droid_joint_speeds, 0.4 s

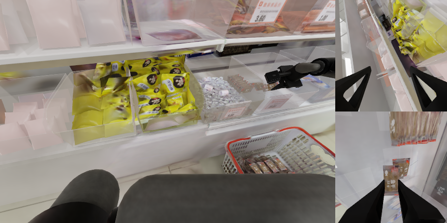R joints -56 69 -50 -72 -8 -17 -50, 579 -453 457, 45 7 -89, 88 11 46, 29. L joints 48 38 110 -119 57 -74 -83, 188 353 692, 86 -50 -10, 15 44 -89, 89. Torso joints 91. Base. Camera 65 59 813, 70 0 -72, 0 -100 0

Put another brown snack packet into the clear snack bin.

[0.06, -0.11, 0.06, 0.11, -0.09, -0.07, 0.02, 0.49, 0.00, 0.00, 0.00, 0.00, 0.00, 0.00, 0.00, 0.01, 0.000, 0.000, 0.000, 0.000]
